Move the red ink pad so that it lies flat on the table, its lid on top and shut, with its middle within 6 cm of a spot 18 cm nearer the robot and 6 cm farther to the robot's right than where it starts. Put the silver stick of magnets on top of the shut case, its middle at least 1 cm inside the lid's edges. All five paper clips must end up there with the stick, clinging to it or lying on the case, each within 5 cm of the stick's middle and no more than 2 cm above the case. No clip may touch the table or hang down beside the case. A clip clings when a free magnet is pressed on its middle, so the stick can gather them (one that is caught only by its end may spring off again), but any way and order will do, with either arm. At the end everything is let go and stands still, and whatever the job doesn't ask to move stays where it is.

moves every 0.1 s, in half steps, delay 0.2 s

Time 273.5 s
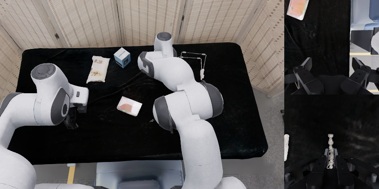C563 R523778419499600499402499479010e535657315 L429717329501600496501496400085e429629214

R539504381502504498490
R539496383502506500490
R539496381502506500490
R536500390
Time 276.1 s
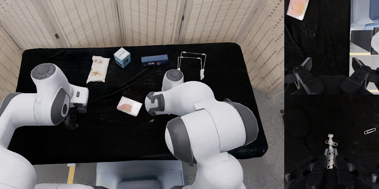C563 R528778366500600499403500475010e540632288 L429717329501600496501496400085e429629214

R416496470500468500490
R441498478500476500490
R459498485500484500490
R484498495500492500490
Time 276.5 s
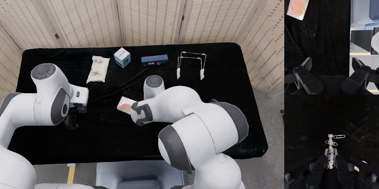C563 R507779359500600499414500448010e536632286 L429717329501600496501496400085e429629214

R496498500
hold
hold
hold
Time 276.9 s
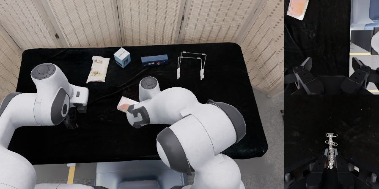C563 R505778358500600499416500445010e535632286 L429717329501600496501496400085e429629214

hold
R500514500
R498528500
R498534500
R498526502
R498510502
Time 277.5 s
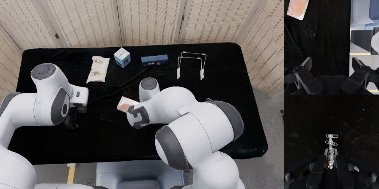C563 R505782358501600499416500445010e534633288 L429717329501600496501496400085e429629214

hold
R498474500
R498448500
R459448517500486500490
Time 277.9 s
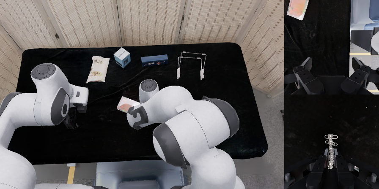C563 R505783358501600499416500445010e533634289 L429717329501600496501496400085e429629214

R419474534500474500490
R386504548498470500490
R392510552498468500490
R425500543500476500490
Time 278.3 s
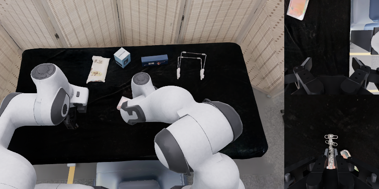C563 R490776364500600499426500432010e532634288 L429717329501600496501496400085e429629214

R448498528500484500490
R477502508500492500490
R492502501
hold
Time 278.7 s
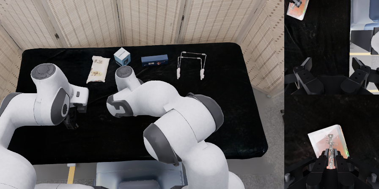C563 R478776371500600500437500423010e526639293 L429717329501600496501496400085e429629214

hold
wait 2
R500506500
R500512500
R500514500
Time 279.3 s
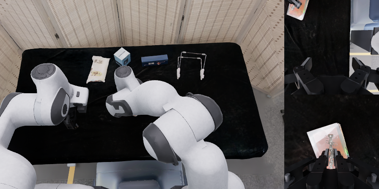C563 R478776370500600500436500423010e526640294 L429717329501600496501496400085e429629214

R500514502
R498514502
R498512502
R498512502
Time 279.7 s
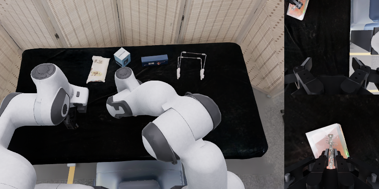C563 R478779370500600500436500423010e525640295 L429717329501600496501496400085e429629214

R498508502
R498510502
R498512502
R500500500
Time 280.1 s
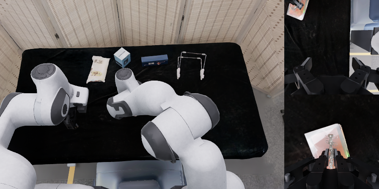C563 R478781370500600500436500423010e525641295 L429717329501600496501496400085e429629214

hold
hold
hold
R500500500500500500540
R500498500500500500540
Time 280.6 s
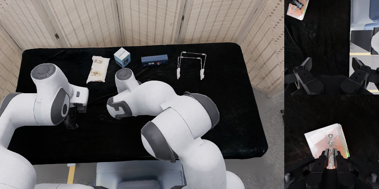C563 R478781370500600500436500423010e525641295 L429717329501600496501496400085e429629214

R500498500500500500539
R500500500500500500530
R500478500500500500522
R498454502500500500514
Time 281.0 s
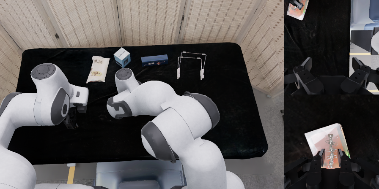C563 R478780370500600500436500423036e525640295 L429717329501600496501496400085e429629214

R482460527500522500505
R468486550498546500500
R455516569498554498500
R453518571498554498500
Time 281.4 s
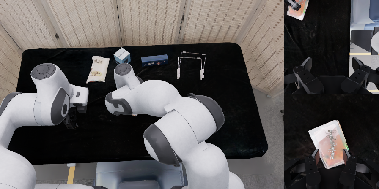C563 R475773375499600500424499435050e524641294 L429717329501600496501496400085e429629214

R466504554500540498500
R477502536500528498500
R491502515500514498500
R496502506
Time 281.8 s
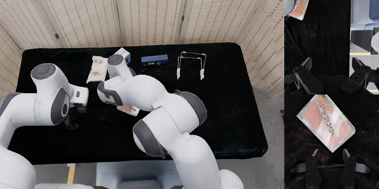C563 R468776386500600499408500460050e518648300 L429717329501600496501496400085e429629214

hold
hold
hold
hold
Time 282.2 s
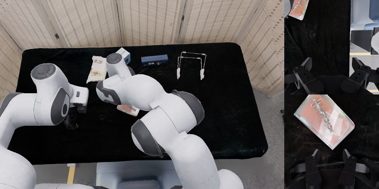C563 R468776387500600499407500464050e517650300 L429717329501600496501496400085e429629214

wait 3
R500518502
R500534502
R500546504
R498542504
R500524496
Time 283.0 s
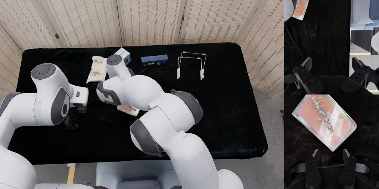C563 R468780387501600499407501464050e516652302 L429717329501600496501496400085e429629214

R503512488
R507504480
R510500477
R515498463
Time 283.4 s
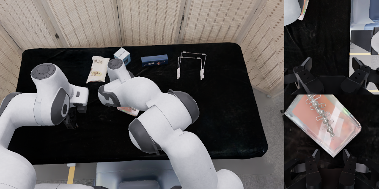C563 R469785386501600499407501464050e515654303 L429717329501600496501496400085e429629214

R519498453
R525500438
R527500430
R529500426
